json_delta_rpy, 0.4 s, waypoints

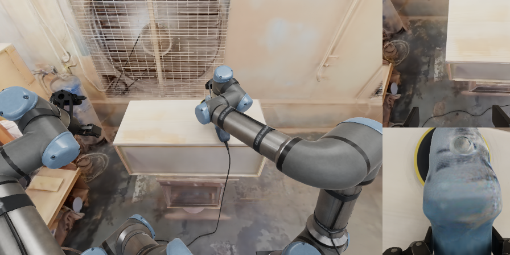R 661 -126 1159, 31 -2 -95, 18 -98 8, 64. L 373 390 1325, 48 1 -88, 0 -100 -1, 87. Camera -118 15 1861, 70 -1 -72, -2 -100 -1

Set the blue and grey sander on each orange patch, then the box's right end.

{"right": {"position": {"x": -5.2, "y": 70.2, "z": 39.0}, "rotation": {"roll": -0.5, "pitch": 2.9, "yaw": 0.5}, "grip": 0.27}}
